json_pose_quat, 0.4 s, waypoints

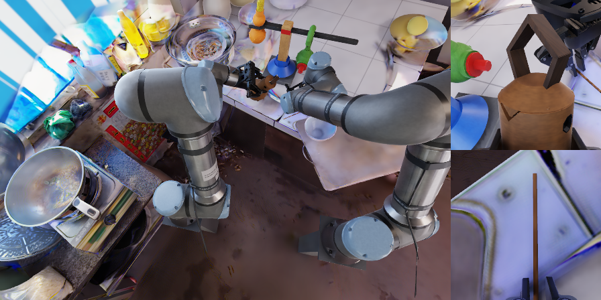R 564 -123 17, 0 0 -100, 82 57 1, 18. L 584 67 141, 35 -72 -60, -92 -15 -36, 58. Camera -108 3 973, 38 19 -91, 21 -97 -11
{"right": {"position": [0.564, -0.123, 0.017], "rotation": [0.001, 0.466, 0.885, 0.002], "gripper": 0.018}, "left": {"position": [0.584, 0.067, 0.141], "rotation": [0.143, 0.631, -0.635, 0.422], "gripper": 0.058}}

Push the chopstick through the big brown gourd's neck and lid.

{"right": {"position": [0.563, -0.124, 0.012], "rotation": [-0.001, 0.467, 0.884, 0.001]}, "left": {"gripper": 0.018}}
